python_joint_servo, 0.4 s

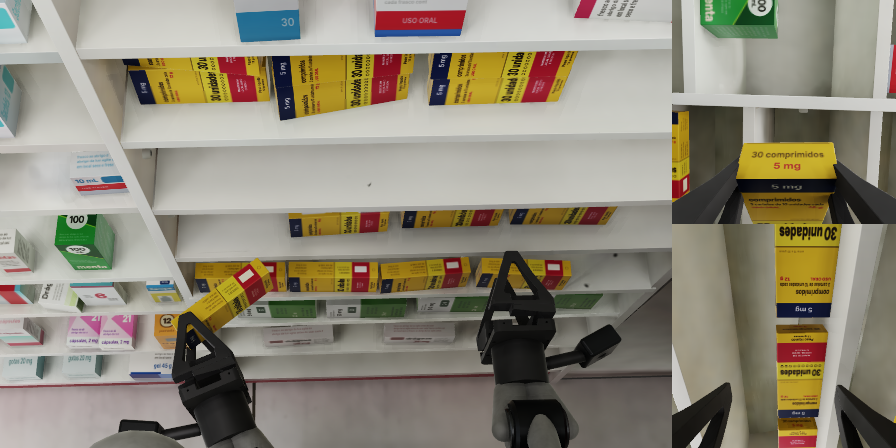R joints 37 36 -29 -109 105 -30 -31, 338 -137 -92, 99 -1 -10, -10 0 -99, 67. L joints 49 30 -18 -113 113 -38 -41, 287 223 -101, 93 36 -6, 5 3 100, 48. Camera 16 70 810, 40 -1 -92, -3 -100 0
right.servo_j([0.643, 0.624, -0.502, -1.910, 1.838, -0.530, -0.540])
right.gripper.move(0.067)
left.servo_j([0.851, 0.530, -0.314, -1.968, 1.971, -0.657, -0.715])
left.gripper.move(0.048)

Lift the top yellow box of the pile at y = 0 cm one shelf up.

right.servo_j([0.644, 0.618, -0.504, -1.896, 1.834, -0.529, -0.548])
right.gripper.move(0.068)
left.servo_j([0.793, 0.483, -0.335, -1.919, 1.963, -0.679, -0.720])
left.gripper.move(0.043)
